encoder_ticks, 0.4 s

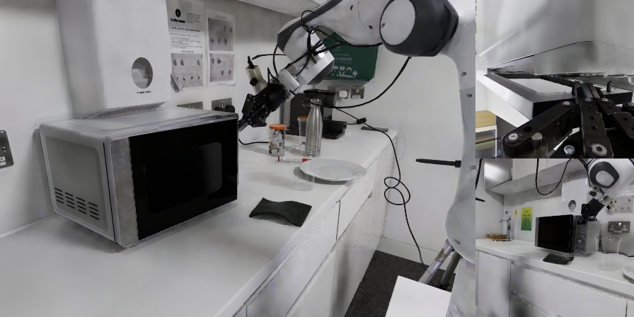R joints -25 16 -10 -96 57 95 142, 617 -168 219, 37 73 -57, -2 -61 -79, 0. Camera 96 588 395, 55 -79 -29, -82 -57 0
1760,2225,1931,954,2695,3124,3662,0

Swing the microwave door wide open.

1781,2196,1936,914,2698,3152,3667,0
